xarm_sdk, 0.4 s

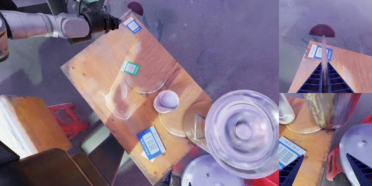R 238 -312 121, 77 23 -60, 29 -96 1, 103. L 552 511 145, 82 7 -57, 20 -96 18, 13. Camera 306 74 761, 9 9 -99, 75 -66 1
right.set_servo_cartesian([238.1, -312.3, 120.9, 179.0, -53.3, 17.6])
right.set_gripper_position(850)
left.set_servo_cartesian([551.7, 510.7, 145.0, 162.7, -53.6, 25.8])
left.set_gripper_position(111)

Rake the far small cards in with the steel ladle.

left.set_servo_cartesian([546.9, 508.1, 121.5, 162.3, -53.0, 26.6])
left.set_gripper_position(0)
